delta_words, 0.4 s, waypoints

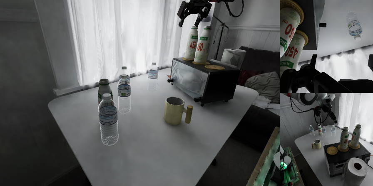R 237 -5 747, -10 89 44, -95 5 -32, 88. Camera 399, 1 44 90, 100 -3 0

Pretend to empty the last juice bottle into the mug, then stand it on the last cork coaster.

R left 139 down 73 near 64 tipaway 1 ccw 8 tipright 1
